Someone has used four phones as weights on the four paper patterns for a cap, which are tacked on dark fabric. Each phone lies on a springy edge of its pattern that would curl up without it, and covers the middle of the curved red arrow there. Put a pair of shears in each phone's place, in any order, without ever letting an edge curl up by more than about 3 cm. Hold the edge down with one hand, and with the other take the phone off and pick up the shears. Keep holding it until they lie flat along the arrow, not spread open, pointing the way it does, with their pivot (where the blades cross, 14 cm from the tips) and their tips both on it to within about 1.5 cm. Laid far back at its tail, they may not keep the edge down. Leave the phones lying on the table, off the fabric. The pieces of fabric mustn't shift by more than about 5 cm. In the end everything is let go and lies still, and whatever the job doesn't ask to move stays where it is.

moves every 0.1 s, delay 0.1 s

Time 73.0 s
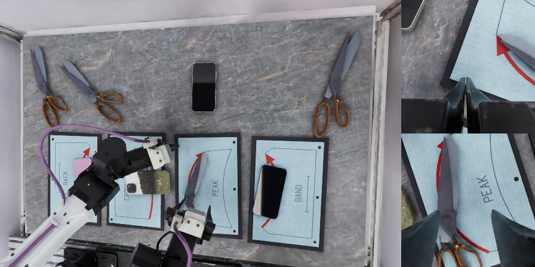C601 R467650202520566572596503471064 L450660239577557529535500406000

R517489503496494505505 L548444513512507488500
R514489505496493507500 L549457510509507489500
R523492505495493506506 L555464510508507489500
R527492506495493506505 L559465508508508488500
R525491506496492506508 L560463508508508488500
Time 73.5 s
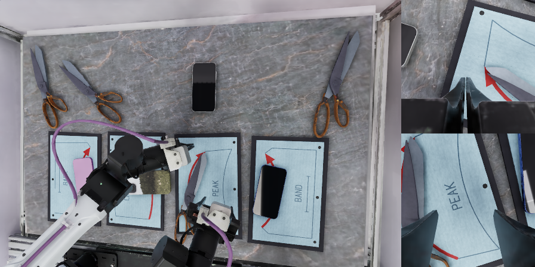C601 R481651203521571567596499471071 L463657239580555524529500404000

R524492507496491506505 L560459510508508487500
R524493508496490506509 L560458511508508486500
R523493508496490506506 L559458509507508486500
R522492509497489505500 L560459507507508486500
R521492509498489505500 L560459505506509487500
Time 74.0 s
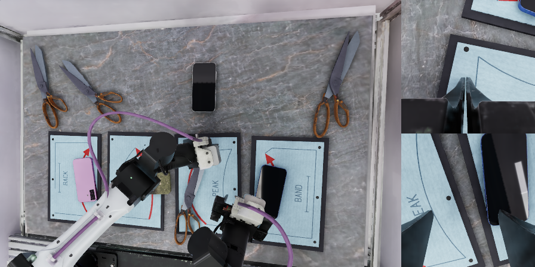C601 R497652204521577560596497471082 L480660240582554517522498402000

R522492510498488505500 L561459504506509486500
R522493511499489505500 L560459503505509486500
R510491510501489505500 L546458502505508487500
R506493511502488505500 L542458501505508487500
R504494511502488505500 L539458501505508487500
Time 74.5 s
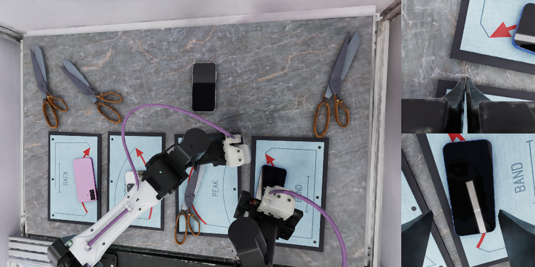C601 R510654205520582554596494473082 L496664240584554511516496401000

R507495513503490506500 L541455502506508486500
R504493512504492505500 L536456501506507486500
R495496512505491505500 L529461498505507486500
R490498512506492505500 L524462499505506486500
R490500512506493505500 L522460502506506486500
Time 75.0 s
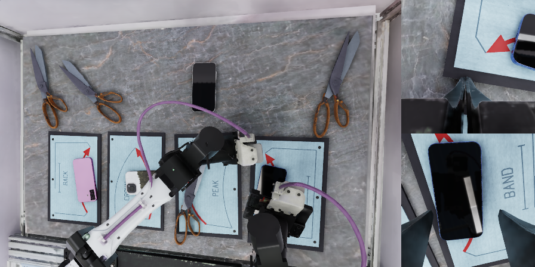C601 R515656205517584551597494477082 L502667239584554508514494401000

R491500512506494505500 L523461503507506485500
R491499513506495505500 L523463503507506485500
R491498514507495505500 L523466503507506486500
R491499514507495505500 L522469503507506486500
R491497514507495505500 L522470502506506487500
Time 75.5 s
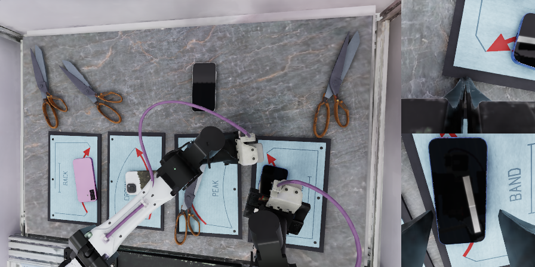C601 R515660205516584551597494478082 L503667240585553508513494401000

R491494514507495505500 L520470502506505487500
R491491514507495505500 L519470501505505488500
R491490514507495505500 L518470500505505489500
R491490512506496505500 L517470500505505489500
R491490512506496505500 L517470500505505489500
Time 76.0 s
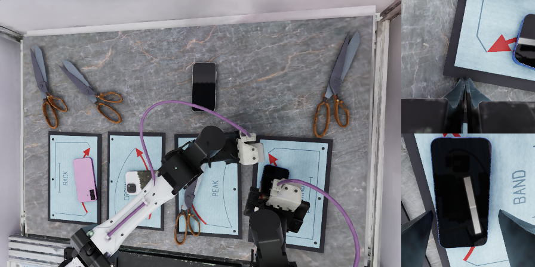C601 R516662205516584552598495479082 L504667240586551508512495401000

R492490511505496504500 L516471500505505489500
R494491509505497503500 L515471500505504490500
R496492507504498502500 L513473501505503491500
R498493505503499501500 L511475502505502493500
R499495503 L506481504504501496500
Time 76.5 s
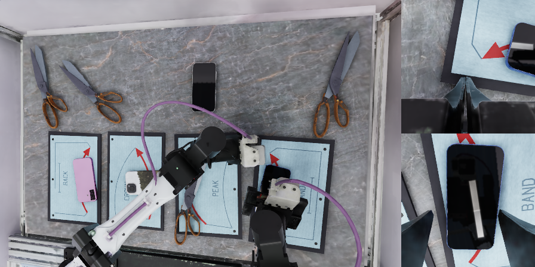C601 R513660208510583555598499483082 L508664239589545505508496400000

R500497502 L500488506503499498500
R500498501 L496494507
R501498501 L495500505
R501498501 L495501503
R500498501 L495501502
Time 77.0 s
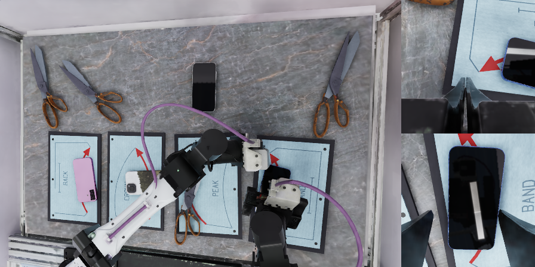C601 R513660208510582556599500483082 L510660239591541505506498400000

R500498501 L495501502
R501498501 L496501502
L496500502
L497497503
L497496503
L498494503
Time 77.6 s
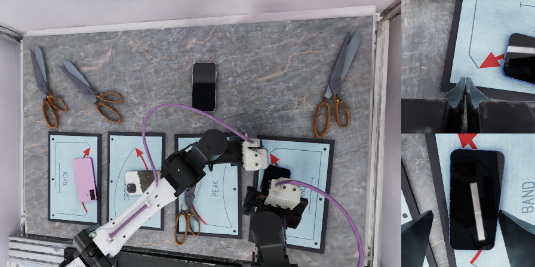C601 R513659208510582557599500483082 L509662239590543505507498400000

L499493502
L500493501
L500495501
hold
hold
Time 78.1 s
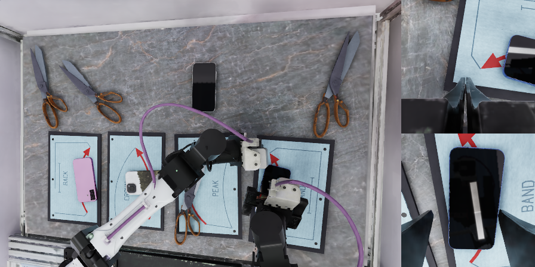C601 R513659208510582556599500483082 L509660240590542506507498400000

L500502499
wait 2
R503503501500502500500 L501506500
R506506501500503500500 L501511501
R505506501500503500500 L501511501
R506509501500503500500 L501515502
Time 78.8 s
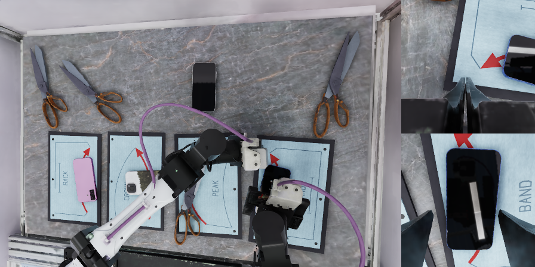C601 R514659208511582556598500481082 L509660239590543506507498400000

R505511501500503500500 L501518502
R506513501500503500500 L501521502
R504513499 L501524502
R502513497 L501527501
R500513495 L500531501
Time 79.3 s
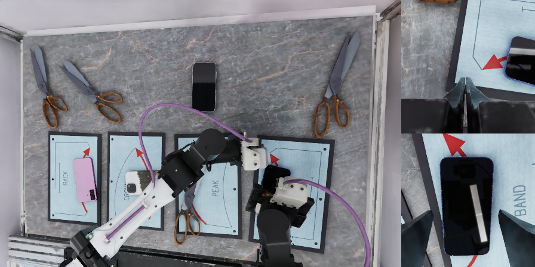C601 R516659210513581558598500478082 L509659240591541507508499400000

R500514494 L500533500
R500514493497501500500 L500533500
R500514493497501500500 L500533499498501502500
R500512493497501500500 L499534499497501503500
R500507496 L499534499497501503500
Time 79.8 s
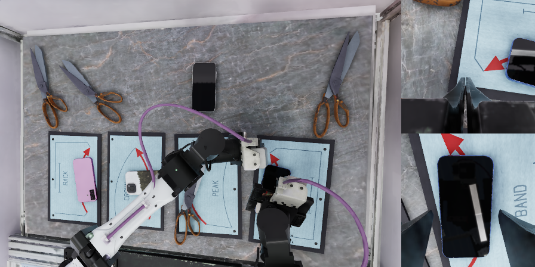C601 R517661209513581556598499478082 L509659241591540507508500400000

R499502499 L500533499497501502500
L500528499498501502500
L501515499
L500507498
L500507497
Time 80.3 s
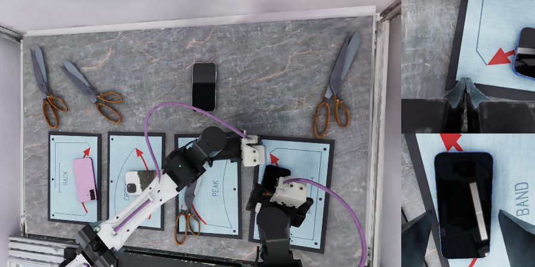C601 R517663209514582556597499477082 L509665241591541506507499400000

L500507497
R499504499 L500507497
R498507499 L500507497
R497508499 L500506497
R498508500 L500506497
R498508501 L499506497
R499506502 L499506497
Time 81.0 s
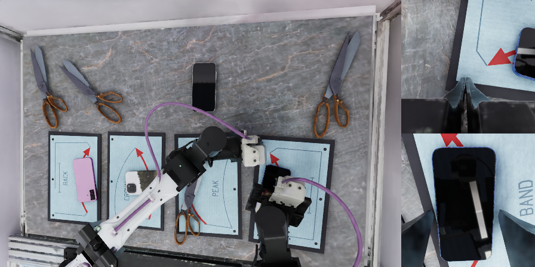C601 R516665208514582555597499477082 L509665241591541506507500400000

R499507502 L499506498
R499506503 L499506498
R499506501 L498506498
R498506498 L498506499
R498507496 L498506499
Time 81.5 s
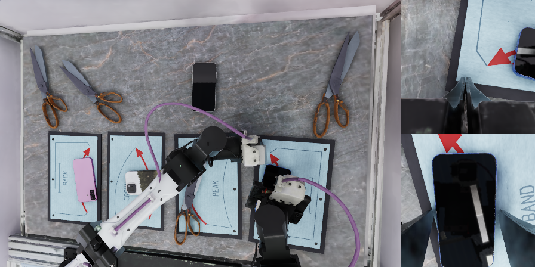C601 R517666210515581557597499476082 L509665241591541506507500400000

R498507495497498501500 L498505499
R498507495497498501500 L498505499
R498507494497498501500 L498506499
R497507494497498501500 L498505499
R497507494497498501500 L498505498
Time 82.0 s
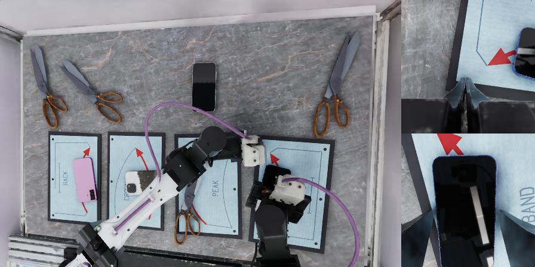C601 R517666210515580558597499476082 L509665241591541506507500400000

R498507494496498501500 L498506498
R498506493496498501500 L498505499
R498507493496498501500 L499496500500499501500
R497507493496498501500 L499487500501499499500
R497507493496498501500 L500477501502499498500
R498506493496498501500 L500469502503499497500
R498506493496498501500 L501459502504499496500
R498506493496498501500 L501451503505499495500
R497507493496498501500 L503448502505499495500
R498507493496498501500 L504445502505500495500
R498507493496498501500 L508452500503500497500
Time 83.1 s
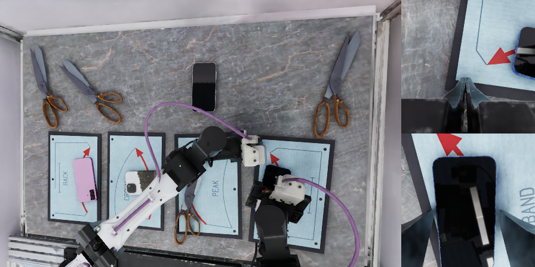C601 R517666210515580558597499476082 L509665241591542506507499400000

R498507493496498501500 L511457499501500499500
R497507493496498501500 L514462499501500499500
R497507493496498501500 L513470499
R498506493496498501500 L507484497
R498506493496498501500 L504488499
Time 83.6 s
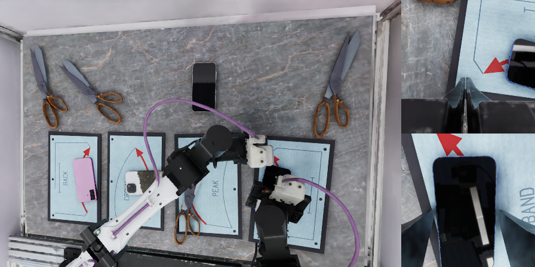C601 R517666210515580558597499476082 L511662240589545504506497400000

R498507493496498501500 L505482502503500496500
R497507493496498501500 L506479504504500494500
R498507493496498501500 L506482504504500494500
R498506493496498501500 L507483504504500494500
R498507493496498501500 L507481504504500494500
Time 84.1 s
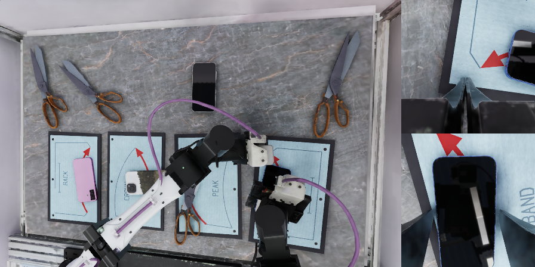C601 R517666210515580558597499476082 L510665239588547503507495400000

R497506493496498501500 L507480504504500494500
R497506493496498501500 L507480504504500494500
R498507493496498501500 L507480504504500494500
R498507493496498501500 L506480504504500494500
R498507493496498501500 L506480503504500494500
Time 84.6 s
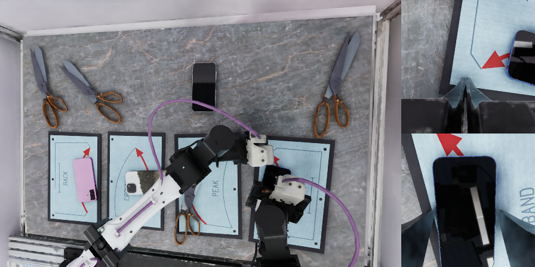C601 R517666210515580558597499476082 L511665239588547503506495400000

R497507493496498501500 L506481503504500495500
R497507493496498501500 L505481502503500496500
R498506493496498501500 L503481501502500497500
R498507493496498501500 L503482501502500497500
R498507493496498501500 L503482501502500497500
R497506493496498501500 L503483501502500497500
